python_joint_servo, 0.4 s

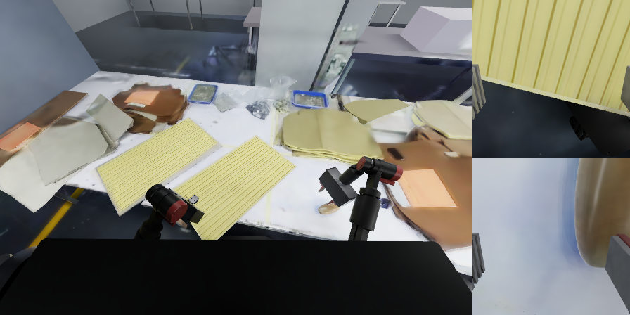R joints 114 -89 -68 -92 -11 112 47, 389 -425 79, 2 -5 -100, -95 -30 0, 59. L joints -76 -106 143 -126 27 117 -1, 305 186 118, 14 -9 -99, -55 -83 0, 68. Torso joints 661. Base. Camera 109 2 786, 59 0 -81, 1 -100 0
right.servo_j([1.992, -1.552, -1.185, -1.601, -0.191, 1.962, 0.821])
right.gripper.move(0.059)
left.servo_j([-1.329, -1.853, 2.488, -2.192, 0.463, 2.045, -0.021])
left.gripper.move(0.068)
torso.move(0.661)
base.move(0.000, 0.000, 0.000)

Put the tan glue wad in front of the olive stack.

right.servo_j([1.961, -1.539, -1.191, -1.675, -0.199, 1.990, 0.812])
right.gripper.move(0.070)
base.move(0.000, 0.000, -0.001)
